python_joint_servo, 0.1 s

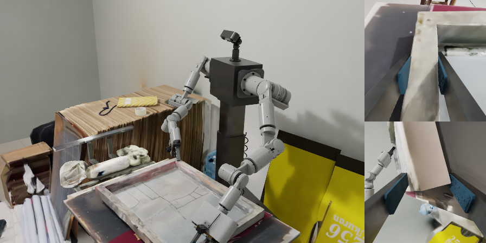R joints -55 107 48 -44 68 40 19, 435 210 51, 17 86 -47, -5 -47 -88, 58. L joints -116 -46 102 -50 -49 30 2, 613 853 36, 73 22 -65, 34 -94 5, 28. Camera 944 1677 853, -32 -88 -34, -94 34 0
right.servo_j([-0.952, 1.871, 0.844, -0.761, 1.191, 0.700, 0.329])
right.gripper.move(0.058)
left.servo_j([-2.028, -0.808, 1.780, -0.867, -0.861, 0.520, 0.028])
left.gripper.move(0.028)

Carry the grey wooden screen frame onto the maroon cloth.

right.servo_j([-0.946, 1.867, 0.830, -0.755, 1.210, 0.690, 0.335])
right.gripper.move(0.017)
left.servo_j([-2.034, -0.812, 1.782, -0.859, -0.870, 0.516, 0.038])
left.gripper.move(0.000)
